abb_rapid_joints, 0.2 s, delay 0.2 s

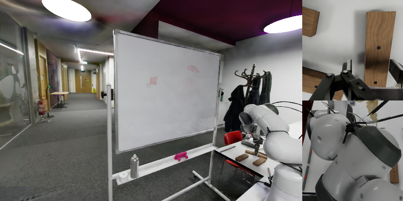R joints -33 60 -37 -84 42 128 79, 620 327 19, -2 -2 -100, 96 29 -3, 66. Camera -859 -121 665, 49 86 -13, 87 -49 4
MoveAbsJ [-33.1,60.3,-37.2,-83.7,41.6,127.8,79.4], vmax, fine, tool0;
g_MoveTo 66.5;

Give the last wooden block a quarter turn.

MoveAbsJ [-34.4,60.7,-36.2,-82.6,42.1,128.8,78.8], vmax, fine, tool0;
g_MoveTo 65.9;
